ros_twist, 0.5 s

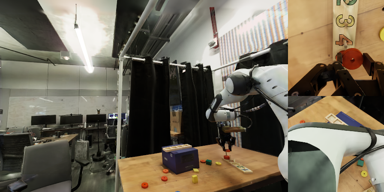R 519 -403 90, 0 -3 -100, 44 90 -2, 36. Camera -67 520 395, 90 -41 14, -41 -91 -4

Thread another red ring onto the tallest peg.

twist: {linear: {x: 0.008, y: -0.012, z: -0.025}, angular: {x: 0.00, y: 0.00, z: -0.01}}
gripper: {position: 0.000}
